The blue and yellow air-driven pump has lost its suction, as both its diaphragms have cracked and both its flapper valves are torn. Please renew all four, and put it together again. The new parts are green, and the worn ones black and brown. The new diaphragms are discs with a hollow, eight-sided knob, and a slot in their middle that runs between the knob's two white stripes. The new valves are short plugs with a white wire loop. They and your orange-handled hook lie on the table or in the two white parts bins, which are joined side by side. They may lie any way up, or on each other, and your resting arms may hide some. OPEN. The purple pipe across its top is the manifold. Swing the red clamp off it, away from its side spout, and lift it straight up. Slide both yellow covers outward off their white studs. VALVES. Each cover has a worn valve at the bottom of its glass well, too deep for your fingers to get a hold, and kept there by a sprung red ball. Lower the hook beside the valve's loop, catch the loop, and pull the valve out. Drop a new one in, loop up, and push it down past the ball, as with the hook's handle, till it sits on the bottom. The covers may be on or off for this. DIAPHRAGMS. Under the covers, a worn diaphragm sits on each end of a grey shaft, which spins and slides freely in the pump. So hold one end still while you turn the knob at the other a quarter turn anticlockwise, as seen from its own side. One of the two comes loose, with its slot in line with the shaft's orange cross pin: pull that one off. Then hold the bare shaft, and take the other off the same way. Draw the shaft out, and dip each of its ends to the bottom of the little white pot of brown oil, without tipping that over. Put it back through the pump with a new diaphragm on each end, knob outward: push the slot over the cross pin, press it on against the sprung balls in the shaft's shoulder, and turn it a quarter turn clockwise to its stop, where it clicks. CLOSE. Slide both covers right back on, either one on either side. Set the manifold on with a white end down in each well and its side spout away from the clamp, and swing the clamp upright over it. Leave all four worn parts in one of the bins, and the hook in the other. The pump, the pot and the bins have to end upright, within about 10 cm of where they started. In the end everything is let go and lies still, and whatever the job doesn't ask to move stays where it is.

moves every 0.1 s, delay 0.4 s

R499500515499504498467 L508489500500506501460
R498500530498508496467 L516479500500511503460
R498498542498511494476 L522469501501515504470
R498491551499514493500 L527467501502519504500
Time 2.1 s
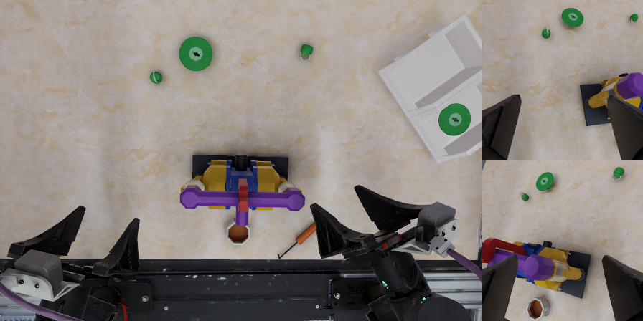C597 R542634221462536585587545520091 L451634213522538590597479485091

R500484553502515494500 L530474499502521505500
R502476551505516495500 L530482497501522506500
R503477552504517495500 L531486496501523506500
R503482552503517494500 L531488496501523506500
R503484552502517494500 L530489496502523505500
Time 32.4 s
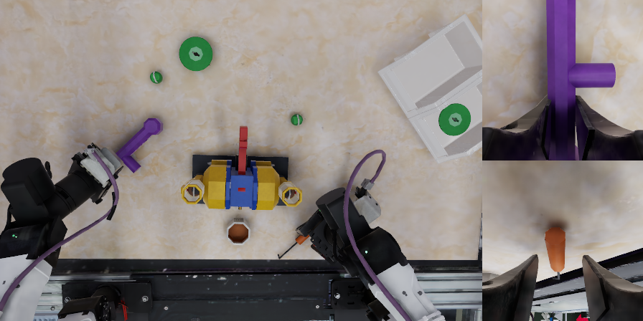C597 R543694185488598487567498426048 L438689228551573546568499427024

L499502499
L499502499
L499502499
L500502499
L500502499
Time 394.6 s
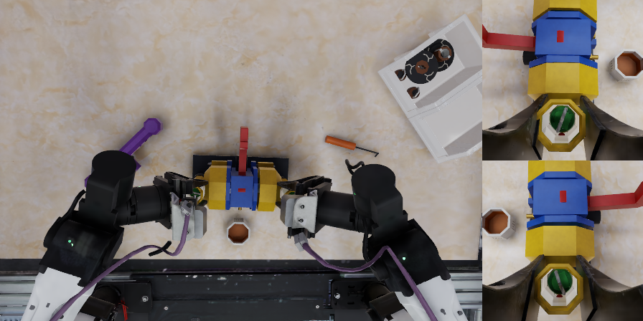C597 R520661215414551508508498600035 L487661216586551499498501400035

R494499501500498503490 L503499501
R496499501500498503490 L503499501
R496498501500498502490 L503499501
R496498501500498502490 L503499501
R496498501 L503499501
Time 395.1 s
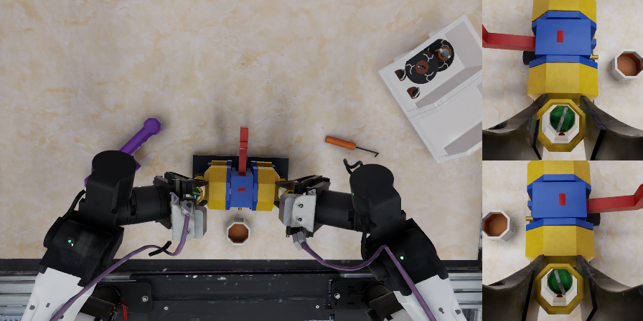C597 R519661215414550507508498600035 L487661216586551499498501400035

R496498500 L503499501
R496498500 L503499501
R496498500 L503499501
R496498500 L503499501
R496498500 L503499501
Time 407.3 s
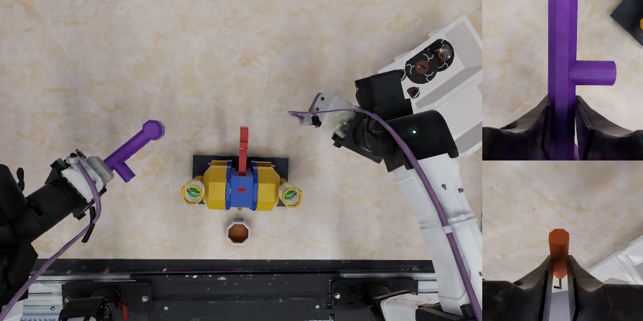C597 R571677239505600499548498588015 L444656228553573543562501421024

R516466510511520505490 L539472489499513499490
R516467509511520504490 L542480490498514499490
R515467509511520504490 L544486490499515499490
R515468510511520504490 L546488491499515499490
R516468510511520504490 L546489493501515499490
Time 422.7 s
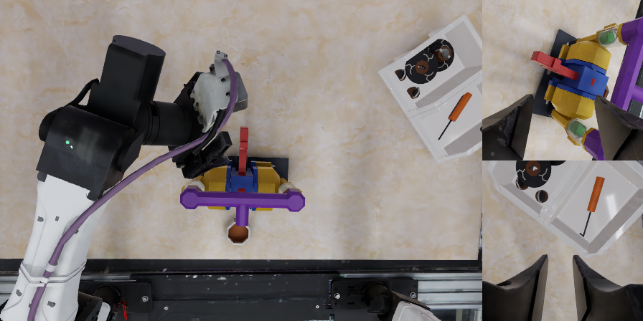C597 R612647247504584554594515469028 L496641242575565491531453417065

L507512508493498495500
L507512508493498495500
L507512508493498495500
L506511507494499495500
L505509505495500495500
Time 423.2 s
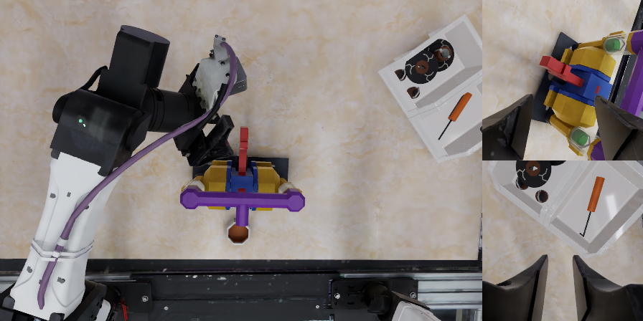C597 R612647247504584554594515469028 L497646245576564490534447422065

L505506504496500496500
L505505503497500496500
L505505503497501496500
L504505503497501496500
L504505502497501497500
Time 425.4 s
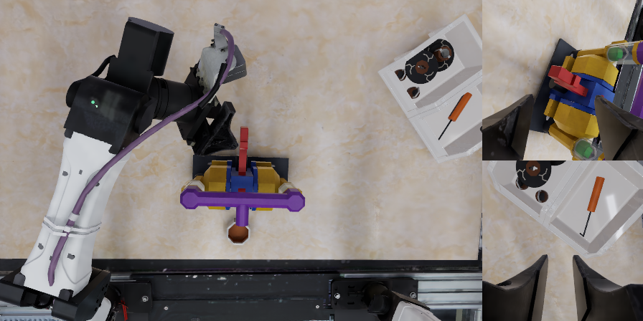C597 R612647247504584554594515469028 L499650247579559487533440427065

hold
hold
hold
L510510499
L520519498
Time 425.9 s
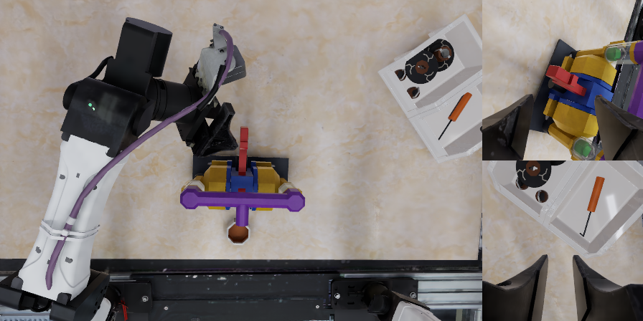C597 R612647247504584554594515469028 L498649247580559488533441426065

L528524497
L533523499
L527514501503500500472
L517507504503500500472
L508505506502499500480
L505504504
L504504504
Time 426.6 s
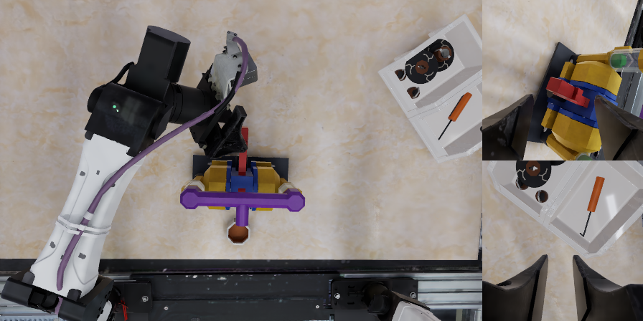C597 R612647247504584554594515469028 L505655244580559486532439428058

L503504503
L503504503
L502496499505500501500
L501488496509500501500
L500481491512500501500
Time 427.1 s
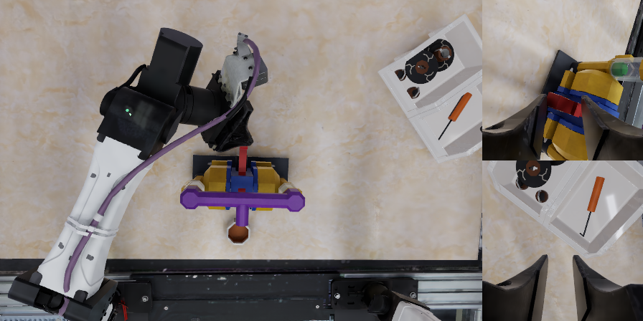C597 R612647247504584554594515469028 L507656245580559487532440427038

L501472487515500500500
L501467485517500499500
L502468482517501499500
L502471479515501499500
L502475478514501500500
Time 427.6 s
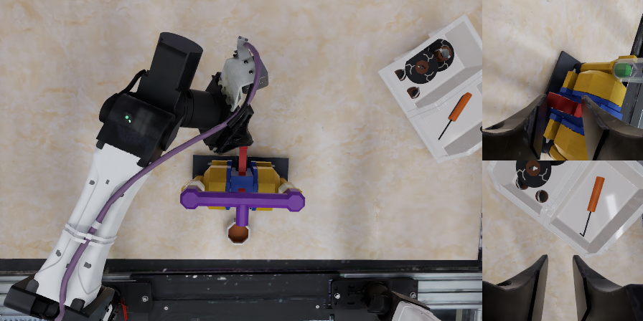C597 R612647247504584554594515469028 L506654245579560493534446423038

L503479476514501500500
L503482474514502500500
L503484472514502500500
L503486470513502500500
L503490469513502500500
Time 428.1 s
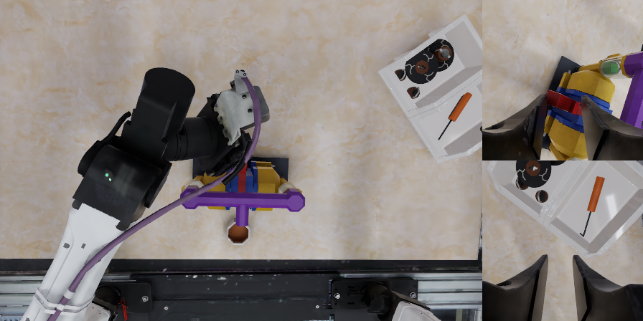C597 R612647247504584554594515469028 L506643239580560506534464413038

L503492469513502500500
L503497478508502501500
L503500480507502501500
L503504483506501502500
L502505482507501502500
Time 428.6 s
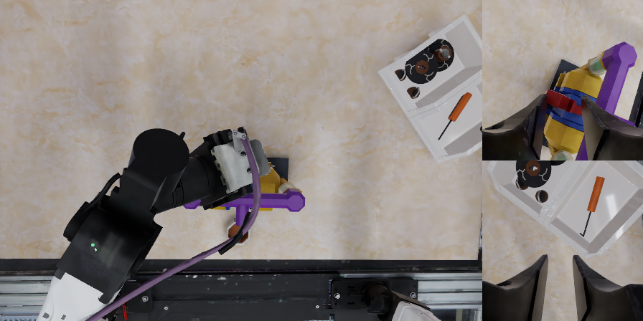C597 R612647247504584554594515469028 L505636230581556518533481408038

L502501485506501501500
L503499488506501500500
L503501491506501500500
L503501491506501500500
L503501489506501500500
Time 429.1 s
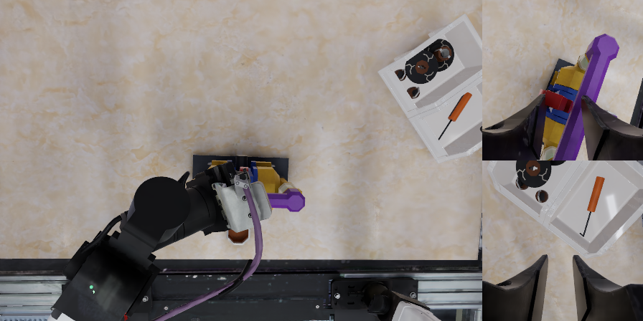C597 R612647247504584554594515469028 L506635222580555522533489406038

L503501489506501501500
L503502490506501501500
L503502493504501501500
L503503497503502500500
L503503499
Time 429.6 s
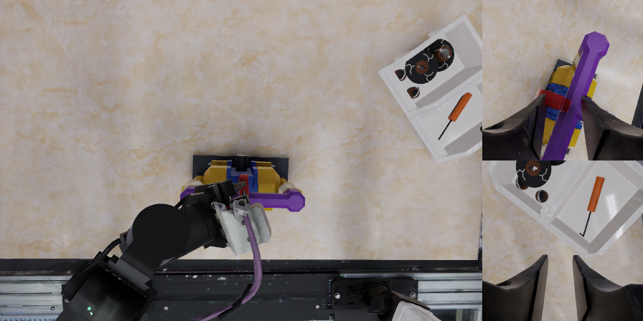C597 R612647247504584554594515469028 L505634219581554525533495406038

L503503499
L503502499
L503502499
L503501499
L502500499
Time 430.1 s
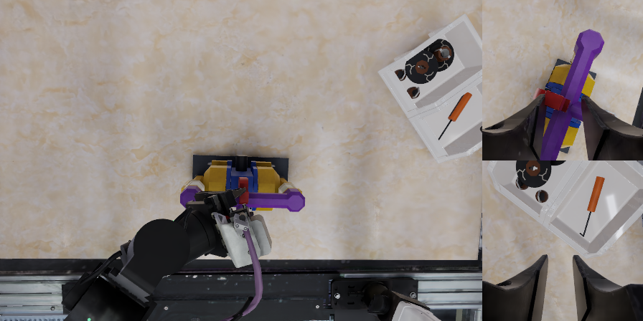C597 R612647247504584554594515469028 L505634218580553526533497406038

hold
hold
hold
L501500497501500500500
L501499494
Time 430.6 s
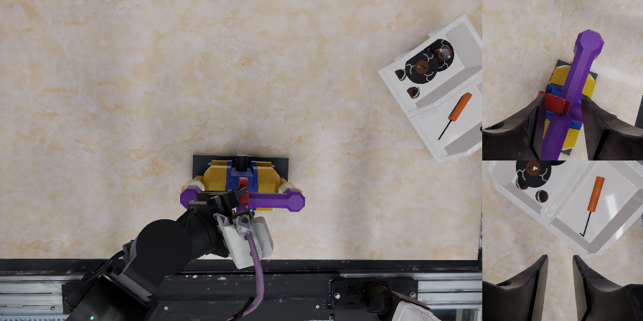C597 R612647247504584554594515469028 L506635218581553526532498405038

L501499493502501500500
L500498491
L500498492503500499500
L499498493
L499498496
L499498499
L499498499
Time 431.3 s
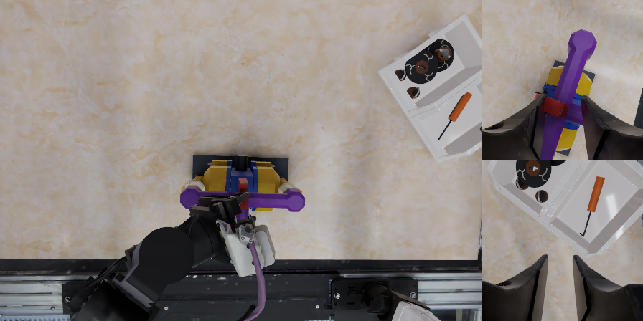C597 R612647247504584554594515469028 L507635215581552526530500405038

L499498499
L499498499
L499498499
L499498499
hold
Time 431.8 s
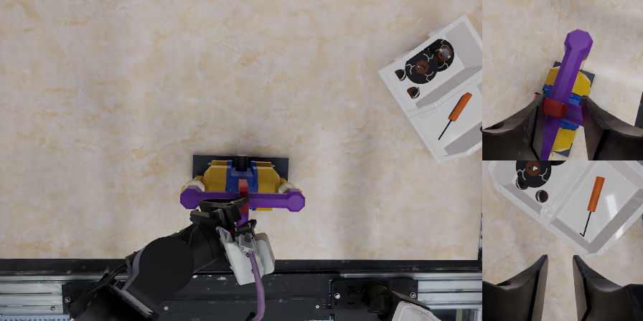C597 R612647247504584554594515469028 L507635214581552527530502405038

hold
hold
hold
L500501501499500500519
L500500503499500500519
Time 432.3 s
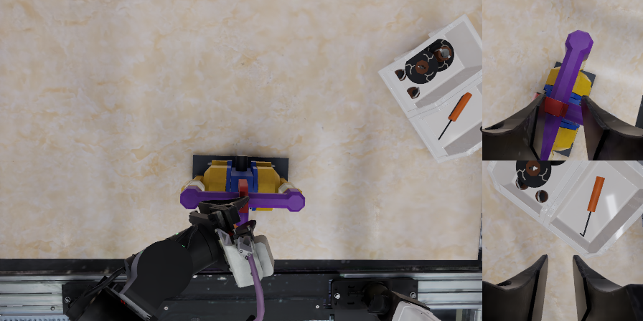C597 R612647247504584554594515469028 L507634214581551528531503405038

L500500505499500500515
L499500507
L486493504
L473487501499498500500
L462480497
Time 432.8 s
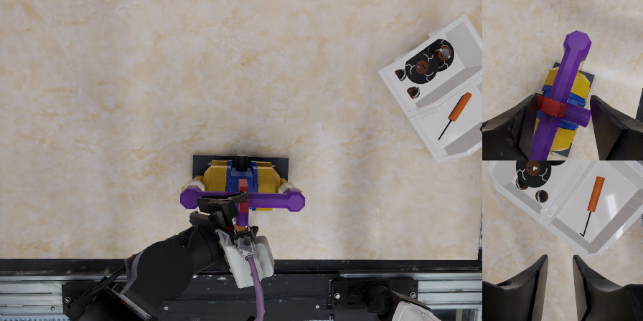C597 R612647247504584554594515469028 L507634214582551527530502405057

L468481498
L466484500501496500500
L464490505500492500500
L456492509499488500500
L465495509500490500500
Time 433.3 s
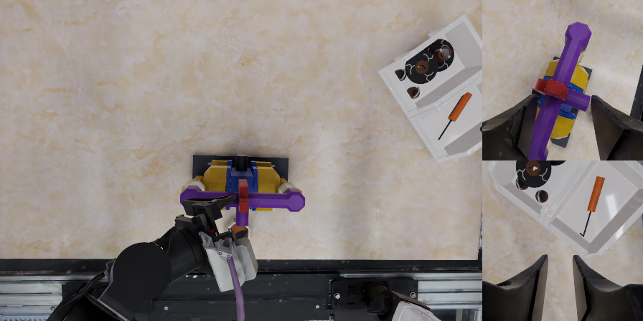C597 R612647247504584554594515469028 L499630213582550528532500405057

L465502506498490500500
L463509507496489500500
L455514510495486499500
L451517511496485498500
L454520509497486498500
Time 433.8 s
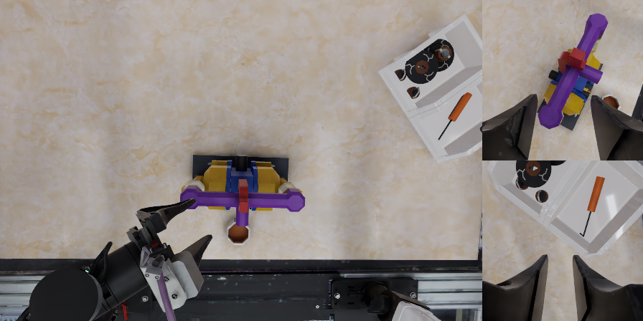C597 R612647247504584554594515469028 L487623214580545539543502410057

L457524509496487497500
L472518508497491498500
L474519510499492498500
L474521510500492498500
L469526511500491497500
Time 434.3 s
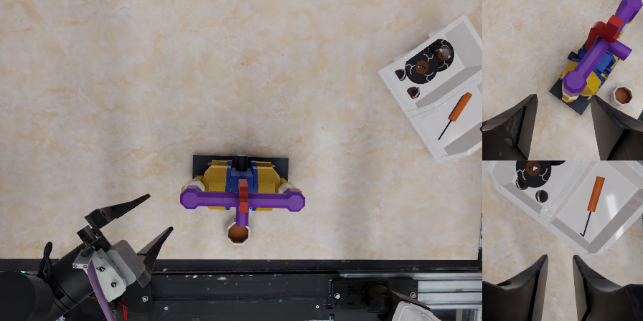C597 R612647247504584554594515469028 L469628216573545552559497420057

L473521511501492498500
L479516511502494498500
L483513510503496499500
L482513510502495499500
L482512510502495500500
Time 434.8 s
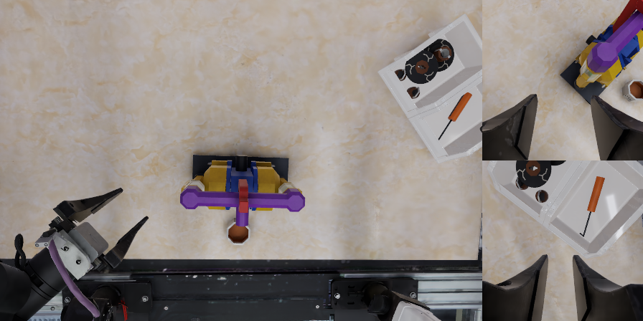C597 R612647247504584554594515469028 L458637217567545559569492428057

L485510509502496500500
L487509508502497500500
L488508507
L489508507501498501500
L489508506
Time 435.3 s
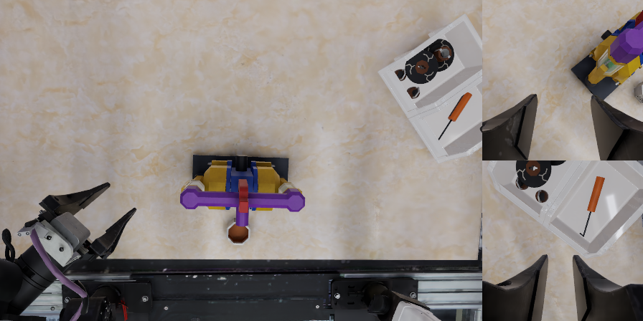C597 R612647247504584554594515469028 L453642219564543564573490433057

L489509506501498501500
L490509506
L493507505
L495504505
L495503505
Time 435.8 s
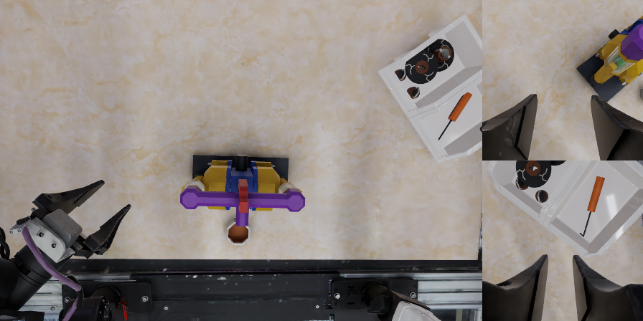C597 R612647247504584554594515469028 L450643220563542566575490435057

L495503504
L495504504
L496504504
L497504503
L498503502
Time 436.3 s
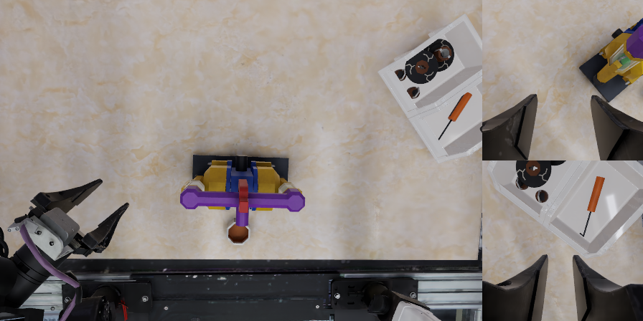C597 R612647247504584554594515469028 L449644220562542566575490435057

L499502501
hold
hold
hold
hold
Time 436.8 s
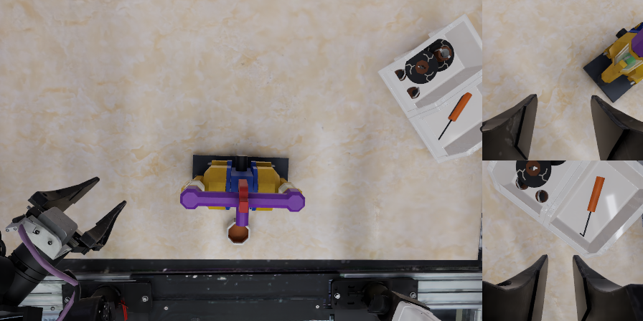C597 R612647247504584554594515469028 L448645221562542567576492435057

hold
hold
hold
hold
hold
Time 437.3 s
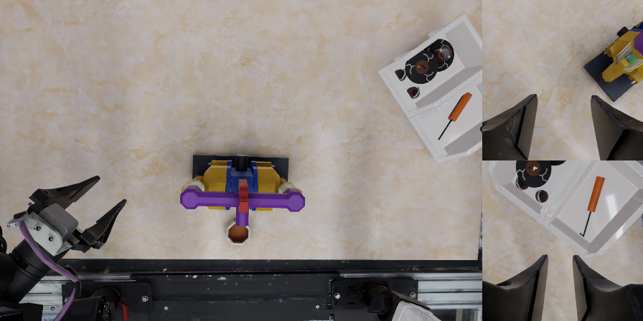C597 R612647247504584554594515469028 L448646221562542566576491435057

hold
hold
hold
hold
hold
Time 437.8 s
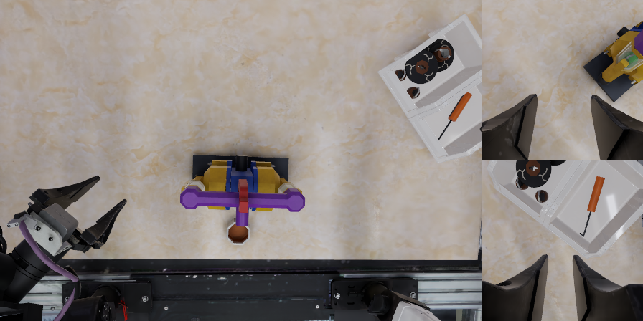C597 R612647247504584554594515469028 L448646221562542566576491435057

hold
hold
hold
hold
hold
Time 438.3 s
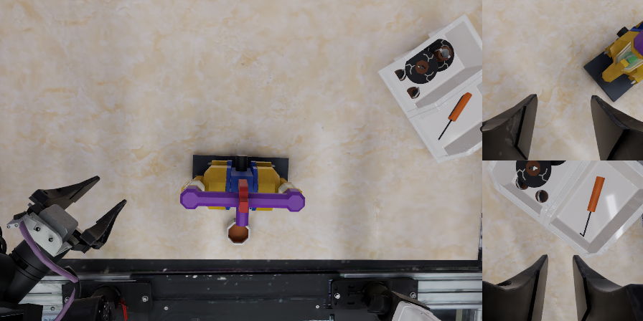C597 R612647247504584554594515469028 L448645221562542567576491435057

done
